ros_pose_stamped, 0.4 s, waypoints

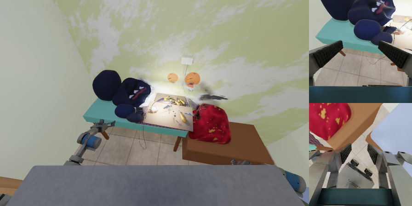R 219 -562 176, 22 -31 -93, -83 -56 0, 47. L 570 402 223, 75 1 -67, 1 -100 0, 93. Base. Camera 51 -1 1011, 69 0 -73, 0 -100 -1
right_pose: {position: {x: 0.2189, y: -0.5624, z: 0.1759}, orientation: {x: 0.868, y: -0.458, z: 0.171, w: 0.089}}
right_gripper: {position: 0.0473}
left_pose: {position: {x: 0.5699, y: 0.4023, z: 0.2232}, orientation: {x: -0.913, y: -0.006, z: -0.408, w: 0.005}}
left_gripper: {position: 0.0929}
base: {forward: 0.0000, left: 0.0000, turn_left: 0.000}

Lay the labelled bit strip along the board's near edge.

right_pose: {position: {x: 0.2188, y: -0.5624, z: 0.1759}, orientation: {x: 0.868, y: -0.458, z: 0.170, w: 0.088}}
right_gripper: {position: 0.0477}
base: {forward: 0.0196, left: 0.0053, turn_left: 0.018}
